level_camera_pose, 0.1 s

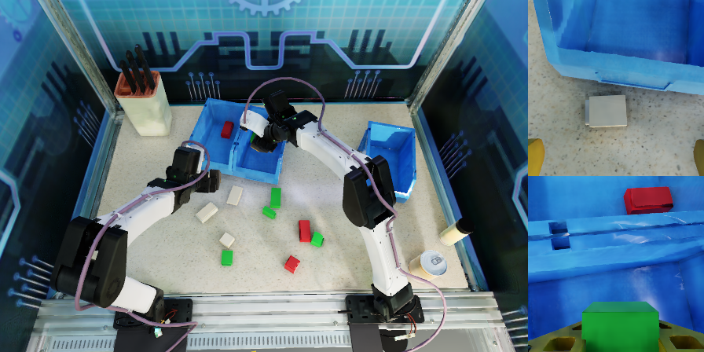R -14 789 606, -47 78 41, 38 -24 89, 31. L -192 820 491, 5 75 66, 100 0 -8, 84. Camera 918, 0 86 51, 100 -1 0
R496697402453578541538476589031 L452705373505575566600500492084

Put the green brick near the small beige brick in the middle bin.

R499696408454577543540475588000 L451708372504572569600499494085
